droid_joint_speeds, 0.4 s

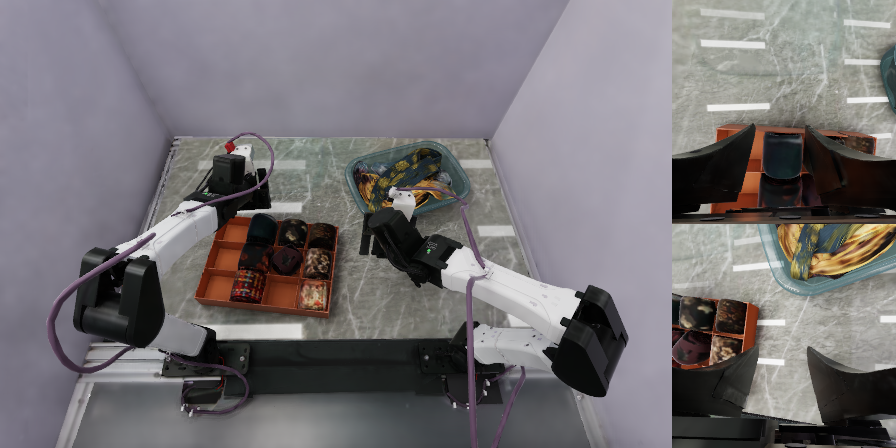R joints 47 70 47 -24 28 39, 257 -110 146, 75 12 -65, 2 -99 -15, 67. L joints -15 86 56 -12 -6 -14, 392 214 135, 74 -9 -67, -2 -99 12, 68. Camera -119 10 858, 51 -2 -86, -1 -100 2

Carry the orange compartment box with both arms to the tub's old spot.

[0.61, 0.40, 0.27, -0.43, 0.40, 0.68, 0.18, 0.30, -0.25, -0.37, 0.18, 0.21, 0.29, 0.18]
